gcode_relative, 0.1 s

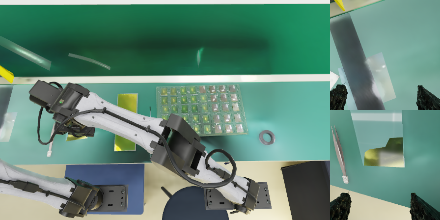R 204 284 92, -2 35 -94, -1 -94 -35, 60. L 255 572 150, 43 -16 -89, -35 -94 0, 71. Camera 25 11 722, 36 -1 -93, -2 -100 1

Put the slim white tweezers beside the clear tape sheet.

T1 G91 G1 X0.8 Y-2.1 Z1.4 A-0.3 B0.0 C0.0 S60.2
T2 G91 G1 X0.0 Y0.0 Z0.0 A0.0 B0.0 C0.0 S71.6
